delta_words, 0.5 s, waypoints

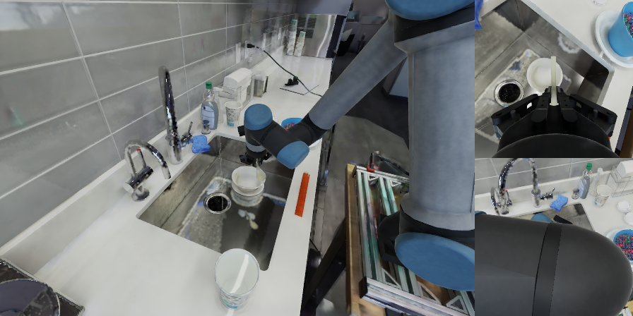R 98 502 635, 12 89 43, 95 -22 21, 11. Camera 698, 3 60 80, 100 -4 0

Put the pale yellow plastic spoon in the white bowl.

R left 26 down 115 away 79 tipaway 4 cw 31 tipleft 11 close 11
